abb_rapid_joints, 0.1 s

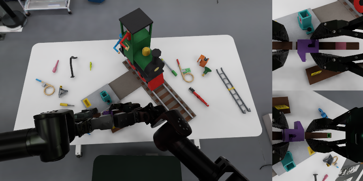R joints -14 -18 43 -108 33 20 55, 380 112 64, 20 72 -66, 90 13 41, 28. L joints -58 60 -85 -140 33 77 1, 371 180 61, 43 -11 -89, -90 -13 -42, 18. Camera 161 -12 856, 39 1 -92, 0 -100 -1
T_ROB_R: MoveAbsJ [-13.8,-18.5,43.4,-107.8,33.1,20.2,54.8], vmax, fine, tool0;
T_ROB_R: g_MoveTo 27.7;
T_ROB_L: MoveAbsJ [-58.4,59.5,-84.9,-140.3,32.9,77.4,0.7], vmax, fine, tool0;
T_ROB_L: g_MoveTo 18.0;

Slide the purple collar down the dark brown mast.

T_ROB_R: MoveAbsJ [-13.2,-20.6,41.7,-108.6,31.6,18.7,55.1], vmax, fine, tool0;
T_ROB_R: g_MoveTo 0.0;
T_ROB_L: g_MoveTo 0.0;
